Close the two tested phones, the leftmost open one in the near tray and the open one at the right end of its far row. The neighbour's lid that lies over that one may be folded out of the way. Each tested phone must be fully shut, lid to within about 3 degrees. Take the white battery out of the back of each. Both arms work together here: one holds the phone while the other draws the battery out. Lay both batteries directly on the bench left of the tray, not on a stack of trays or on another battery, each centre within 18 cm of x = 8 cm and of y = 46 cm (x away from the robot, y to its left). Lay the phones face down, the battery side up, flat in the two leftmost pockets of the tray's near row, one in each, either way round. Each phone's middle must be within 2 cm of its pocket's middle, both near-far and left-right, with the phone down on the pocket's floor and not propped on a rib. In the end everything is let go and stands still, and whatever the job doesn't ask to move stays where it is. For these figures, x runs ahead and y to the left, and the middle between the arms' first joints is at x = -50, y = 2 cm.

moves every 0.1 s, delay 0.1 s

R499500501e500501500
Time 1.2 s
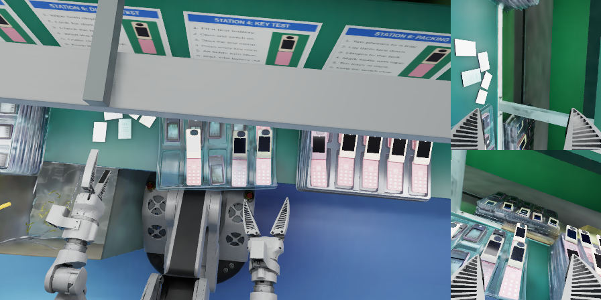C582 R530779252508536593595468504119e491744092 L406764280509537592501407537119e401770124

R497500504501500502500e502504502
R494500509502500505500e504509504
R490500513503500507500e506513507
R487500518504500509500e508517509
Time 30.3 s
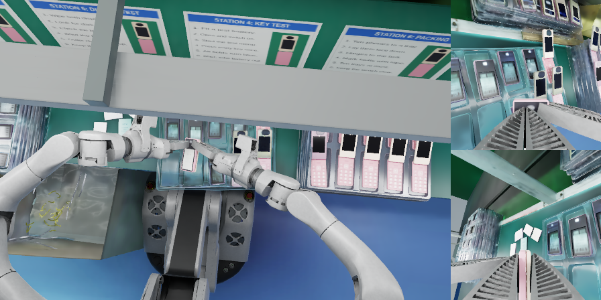C582 R474781296428551547560580505016e582710189 L468781295558580516581446478000e354703233

L501502501e501493501
R499499499 L501502498e499492499
R497497499 L500500495
R498497499 L500500493
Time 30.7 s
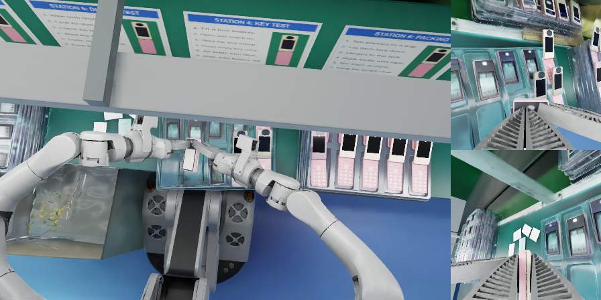C582 R474781296428551547560580505016e582710189 L469782295558580517581446479000e354701233

R498498500 L500501492
L500502491
L500502491
L500502491
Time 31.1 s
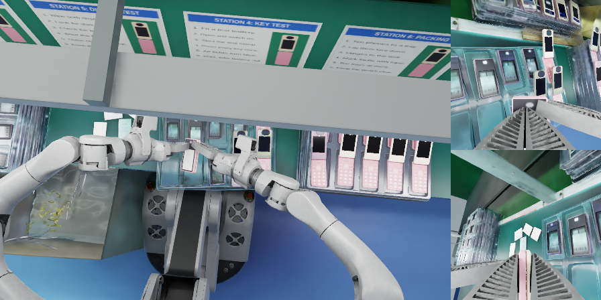C582 R474781295428551547560580505016e582710189 L468782293557580518581446478000e352701232

L501501491e497494497
L501501491e498493498
R501498502 L501500493
R502498503 L502501494
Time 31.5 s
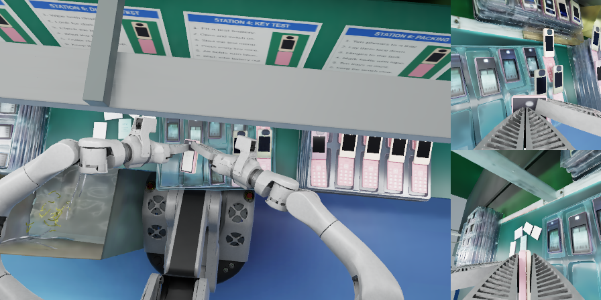C582 R473781295427551546560580505016e582710189 L468782292557580518582447479000e351699231

R502499503 L502502494
R502499503 L502502494
R502499503 L503502494
R502499503 L503502494
R502499503 L502501494
R502499503 L502501494
R502499503 L502502494
R502499503 L502502494
R502499503 L503502493
R502499503 L503502492
R502499503 L502500492
R502499503 L501499492
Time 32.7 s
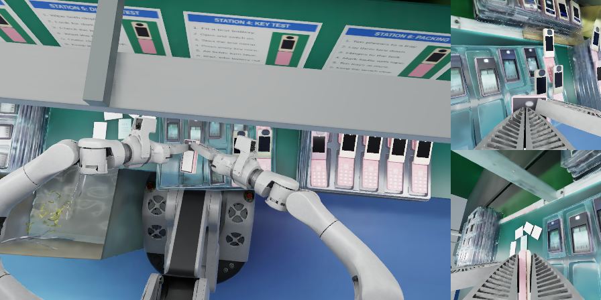C582 R473781294427551546559580505016e582710189 L468782292557580518582447479000e351699231

R502499503 L500498492
R503499504 L500497492
R503500504 L500497493
R504501504 L500497493
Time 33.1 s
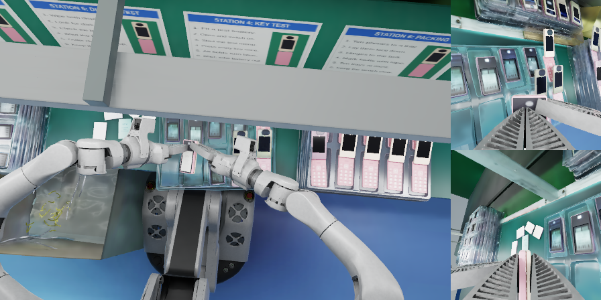C582 R472780294427550546559581505016e582710189 L467781291557580518582446479000e351698230

R504501504 L501498493e499493499
R505501504 L502499493e500493500
R504502504 L502497497
R503502502 L501497500
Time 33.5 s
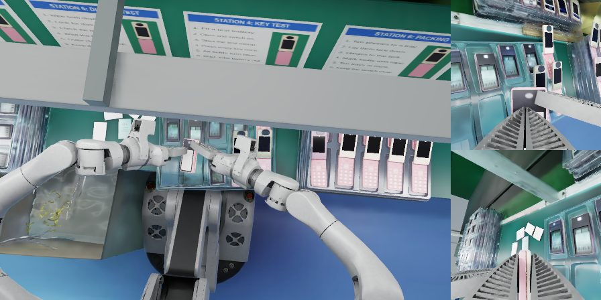C582 R473780295427550547559581505016e582710189 L467780290557580517582446478000e351697230

R502502500
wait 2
L500498507
L499498513
L501500515
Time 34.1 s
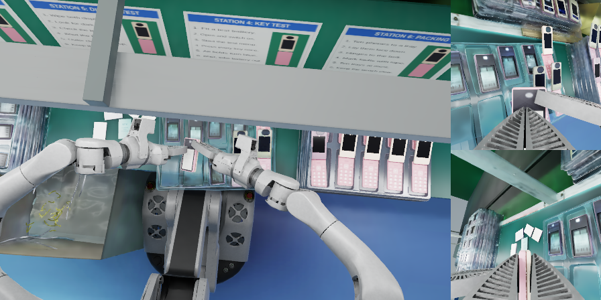C582 R473780296428550547559580505016e582710189 L467780292558580516581446479000e352697231

L503502513
L504504508
L504505503
L503506501
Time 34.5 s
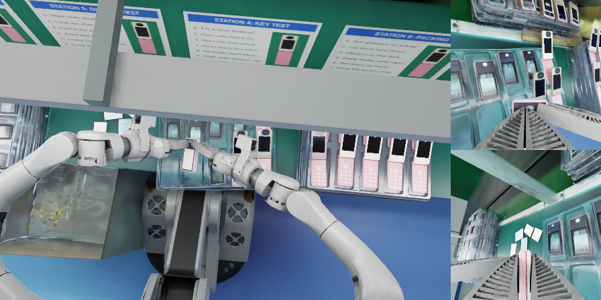C582 R473780296428550547559580505016e582710189 L468780295558580516581446478000e354697233

L502507502
L501505502
L500504502
R498499499 L499504499
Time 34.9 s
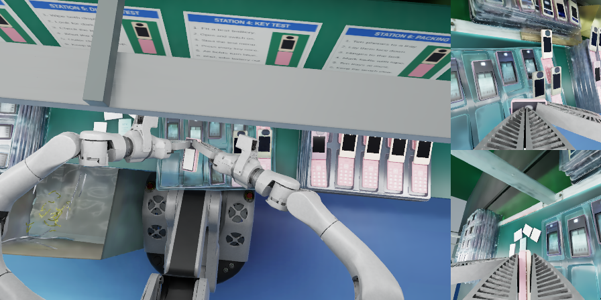C582 R474781296428551547560580505016e582710189 L469781295558580516581446478000e354697233

R498499499 L499504495
R498498499 L499504493
R499498500 L499504492
R499498501 L499503492
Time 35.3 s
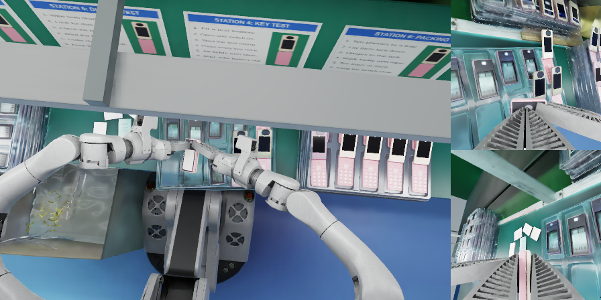C582 R474781295428551547560580505016e582710189 L469781293558580517581446478000e353698233

R499498502 L499503492
R500498502 L499503493
R500498502 L499503493
R501498503 L500503493
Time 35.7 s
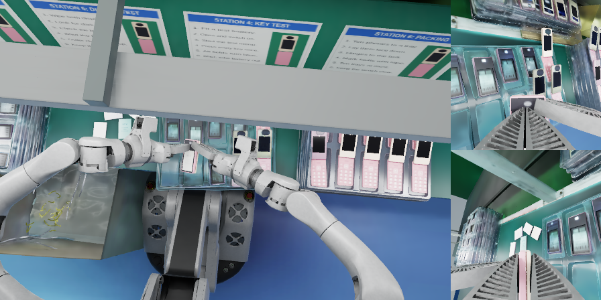C582 R473781295427551546560580505016e582710189 L468781292558580518581446478000e352698232

R501498503 L501503494
R501498504 L501503495e501496500
R501498504 L501503495e501496500
R501497504 L501502496
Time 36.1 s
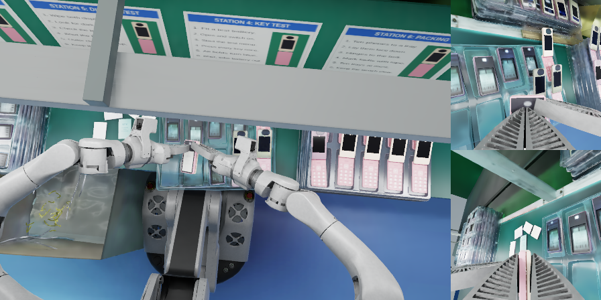C582 R473781294427551546560580505016e582710189 L468782291558580518581446479000e352697231

R501497504 L501502496
R501497504 L501502496
R502497505 L501502495
R502497505 L501503495
R501497504 L501503496
R502498504 L501502496
R502498504 L501503494
R501498504 L501503493
R501498504 L500501493
R502498505 L500500494
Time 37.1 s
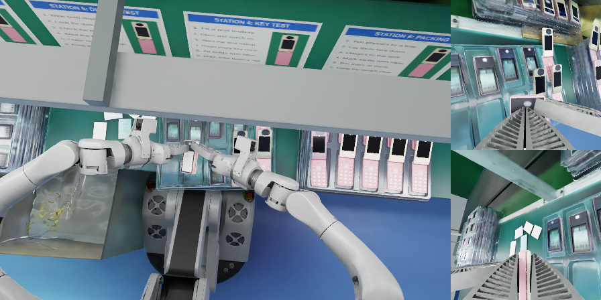C582 R473781294427551546559580505016e582710189 L468781291558580518581446479000e351696231

R502498505 L499499494
R503498505 L499499494
R503499505 L499498494
R503499505 L499498494
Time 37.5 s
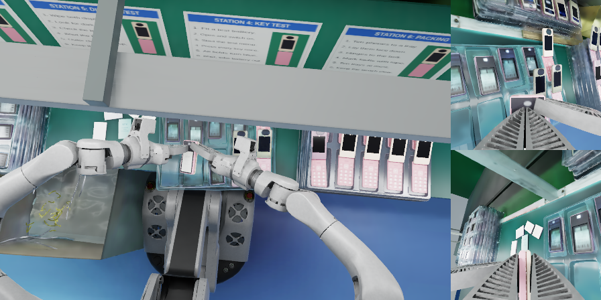C582 R473781295427550546559581505016e582710189 L468781290558580517581446478000e351696231

R503500503 L498499499
R502500501 L498500501
R501500501
hold
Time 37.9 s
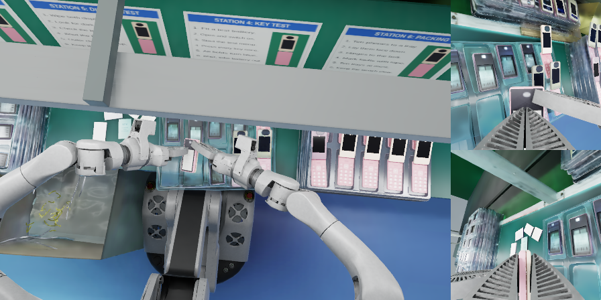C582 R473781295428550547559580505016e582710189 L468780289558580516581446478000e351695231

hold
L498497496496502501540
L496494491492505502540
L498495495495504502532
L500498500499502501510
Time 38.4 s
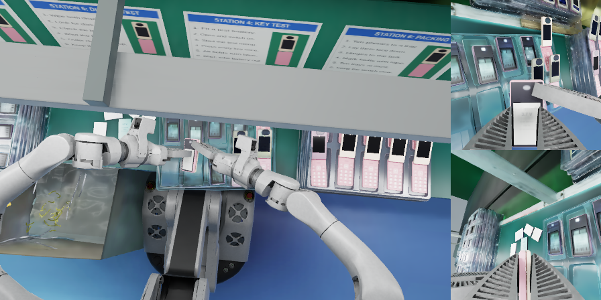C582 R473781295428550547559580505016e582710189 L466778287557582509581446479040e353694232

L502502499
L502504500
L502503500
L501503500
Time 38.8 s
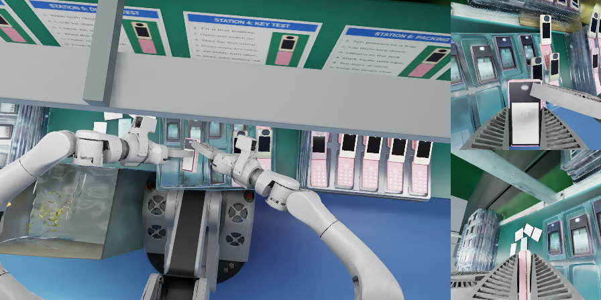C582 R473781295428550547559580505016e582710189 L467779287557582508581446478042e354694233

L500502500
L500502500
L500502500
L500502500
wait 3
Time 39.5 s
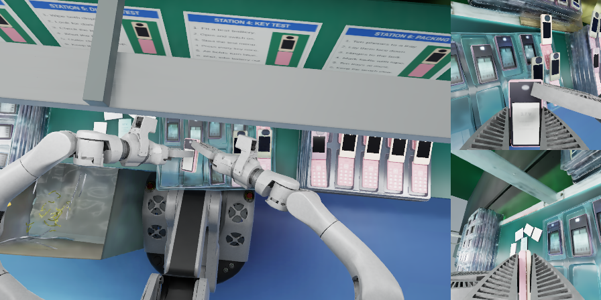C582 R473781295428550547559580505016e582710189 L467779287557582508581446478042e353694232

hold
L499499500504496499460
L498498500508492498460
L495496505505494498477
L492496511
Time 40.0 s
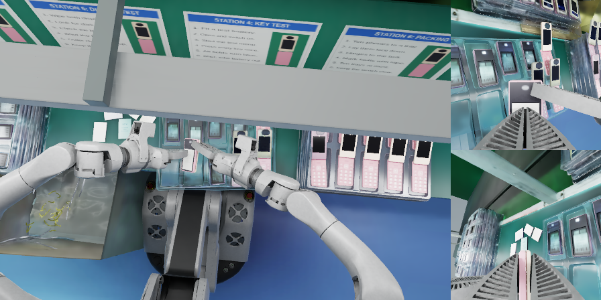C582 R473781295428550547559580505016e582710189 L467779287557580516582446480000e350695230

L496496519
L502497520
L506502515
L508506509
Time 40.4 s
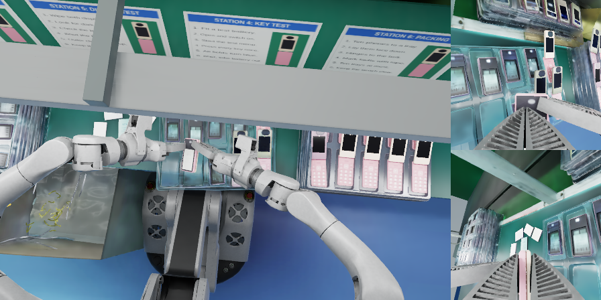C582 R473781295428550547559580505016e582710189 L466779294557580518582446481000e352695231

L507506503
L505506500
L503505501
L502504501
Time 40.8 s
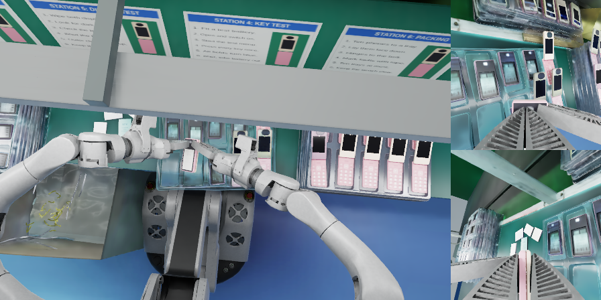C582 R474781296428551547559580505016e582710189 L468781295558580517581446480000e354696233

L501503500
R498499499 L500502500
R498499499 L500502497
R498499499 L500503493
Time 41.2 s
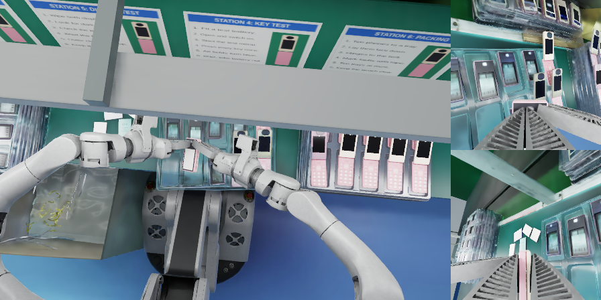C582 R474781296428551547560580505016e582710189 L469781295558580518581445480000e354696233

R498498499 L500503491
R498498499 L500503490
R498498500 L500502489
R498498501 L499502489
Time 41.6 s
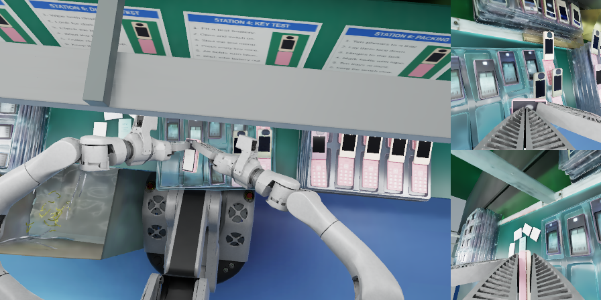C582 R474781295428551547560580505016e582710189 L469782293558580519582446480000e353697232

R499498501 L500502489
R500498501 L500502489
R500498501 L500502491
R500498502 L501502492
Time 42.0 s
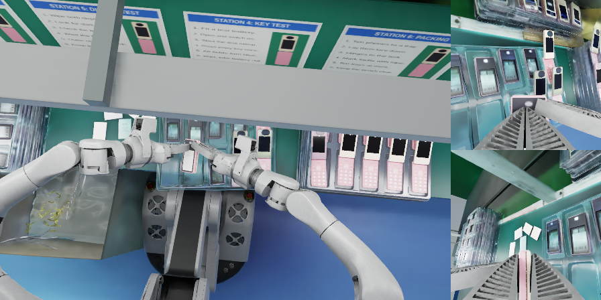C582 R473781295428551546560580505016e582710189 L468782292557580519582446481000e352697231

R501498503 L501502493
R501498503 L501502493
R501498502 L501502493
R501498503 L501502493
R501498503 L501502493
R501498503 L501502493
R501498503 L501502493
R501498503 L501502493
R501498503 L501502493
R501498503 L502502493
R501498503 L502501492
R501498503 L501500492
R501498503 L500499492
R501498503 L499497492
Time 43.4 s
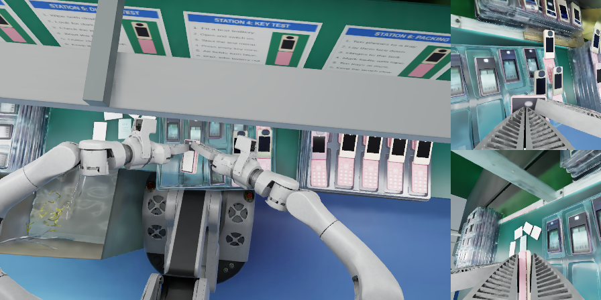C582 R473781295427551546560580505016e582710189 L468782292557580519582446481000e351696231

R501498503 L499496493
R502499503 L498496493
R503500504 L499495493
R504500505 L500496494
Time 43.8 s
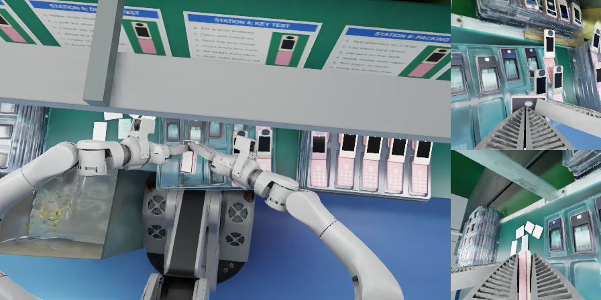C582 R472781294427550546559581506016e582710189 L467781291557580519582446481000e351696230

R504500505 L501497494
R505501505 L501498495
R505501505 L501498495
R505501505 L501498495
R505501505 L501498495
R505501505 L501498495
R505501505 L501498495
R505501505 L500498495
R505501505 L499497496
R505501505 L499497496
R505501505 L500498496
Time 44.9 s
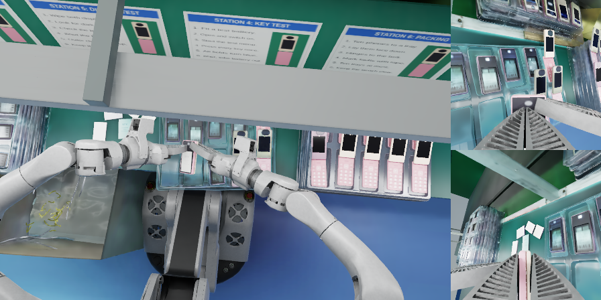C582 R472780294427550546559581506016e582710189 L466780291557580519582446481000e350696230

R505501505 L500499496
R505501505 L500499497
R505501505 L500499497
R505501505 L500499497
R505501505 L500499496
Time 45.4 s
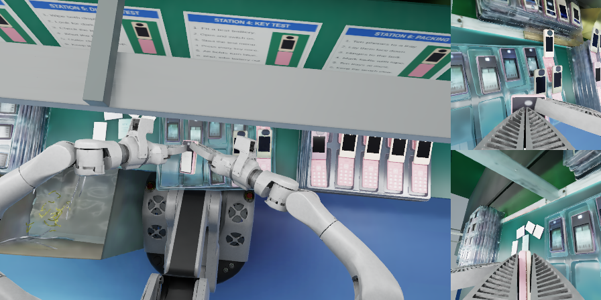C582 R472780294427550546559581505016e582710189 L466780291557580518582446481000e351696230

R505501505 L500499496
R505501505 L501498499
R505501505 L501498501
R504501504 L501498503
R503501503 L502497506
L500494503
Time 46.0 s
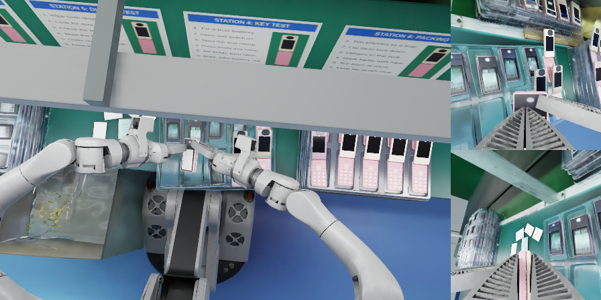C582 R473780296427550547559581505016e582710189 L467780292557580518582446481000e351695230

L497492498
L496493496
L497494495
L498495495
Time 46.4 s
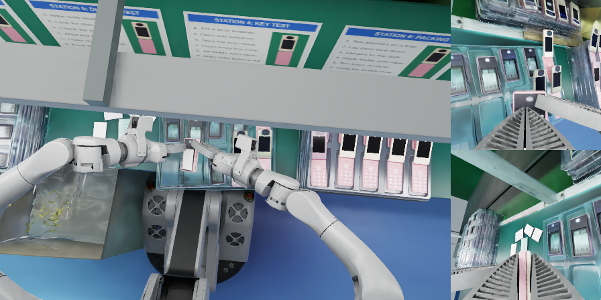C582 R473780296428550547559580505016e582710189 L466779291557580517582446480000e351695230

L498496498
L499496501
L499497501
L500497501
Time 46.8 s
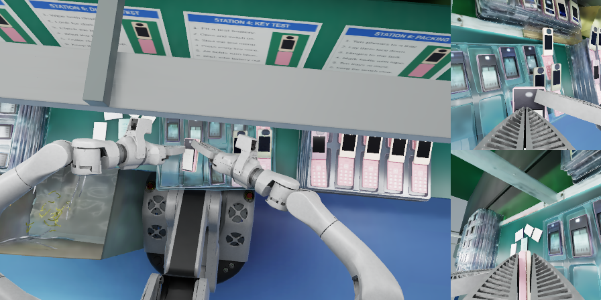C582 R473781296428550547559580505016e582710189 L466778290557580517582446480000e350695229

L500497501
L500497502
L500498501
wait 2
L500500496498502500540
L501500493496503501540
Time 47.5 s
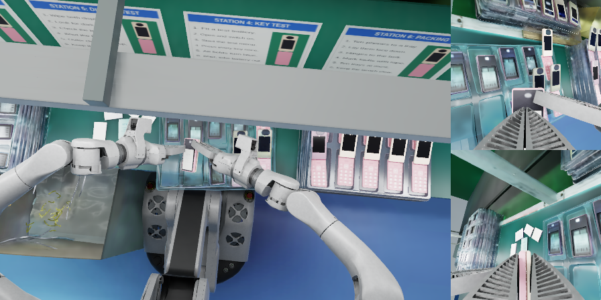C582 R473781296428550547559580505016e582710189 L466777290558580516581445480011e350694230

L502502491495504501533
L502503492496504501511
L501503493497503501505
L501503496
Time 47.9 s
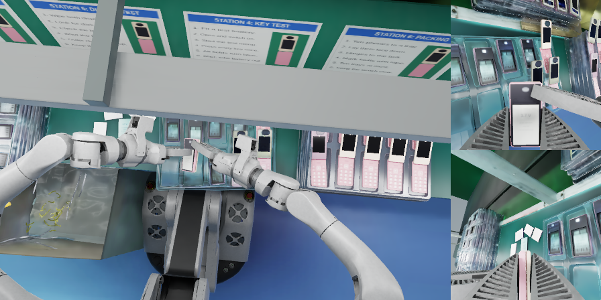C582 R473781296428550547559580505016e582710189 L466777287558581510581445480043e353693232

L501503498e504492502
L502505498e504492502
L504501502
L503503501
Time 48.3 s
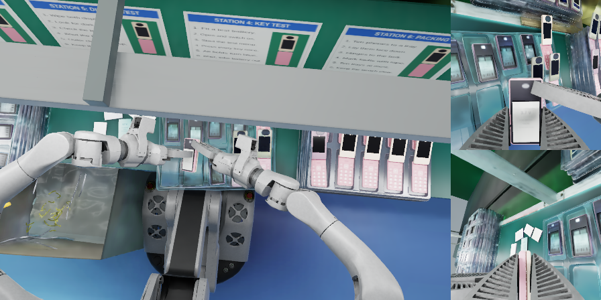C582 R473781296428550547559580505016e582710189 L467778287557581509581445480043e354692233

L501503499
L501503499
L500503499
L500503499
L500503499
L500502499
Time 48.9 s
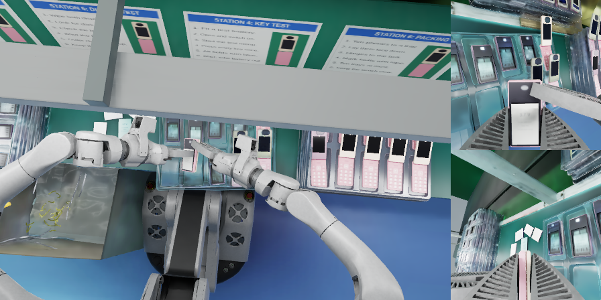C582 R473781296428550547559580505016e582710189 L467779287557582509581445480043e354692233

hold
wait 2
L501501500500499500500
L501502501
L501503501
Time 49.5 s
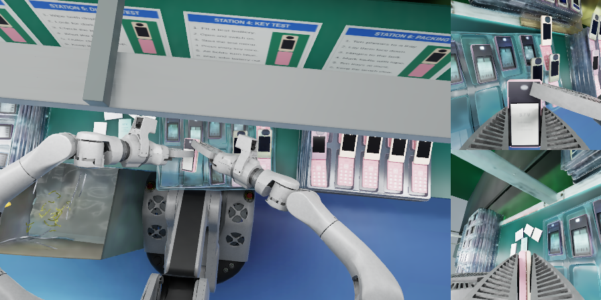C582 R473781296428550547559580505016e582710189 L468779287557581509581445480043e354692233

L501503501
hold
hold
hold
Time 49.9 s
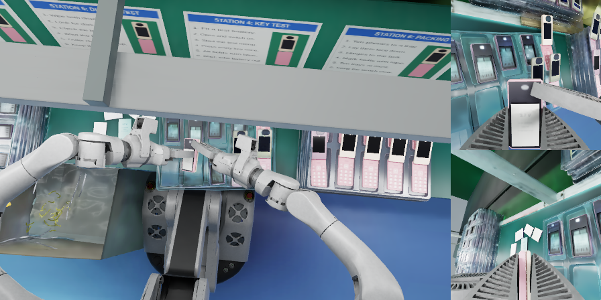C582 R473781296428550547559580505016e582710189 L468780287557582509581445480043e354692233

hold
L501501501
L501503500
L502503500
L502503500
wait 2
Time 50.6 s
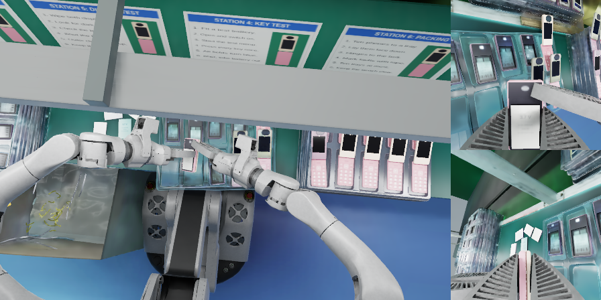C582 R473781296428551547559580505016e582710189 L469781287557582509581445480043e355693233

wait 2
L500500500500499500495
L500500500500499500495
L499500500499500500491
L499500500499500500491
